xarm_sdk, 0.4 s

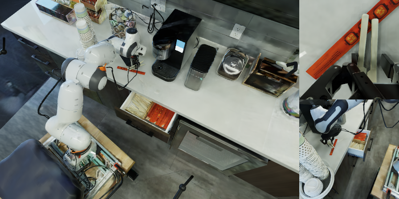R 661 158 13, -1 -1 -100, 35 94 -1, 44. Camera 36 -515 1198, 36 30 -89, 65 -76 1
arm.set_servo_cartesian([661.4, 158.4, 13.0, -179.2, -0.5, 159.7])
arm.set_gripper_position(427)

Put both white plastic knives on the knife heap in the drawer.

arm.set_servo_cartesian([659.4, 158.3, 12.3, -180.1, -0.3, 160.6])
arm.set_gripper_position(0)
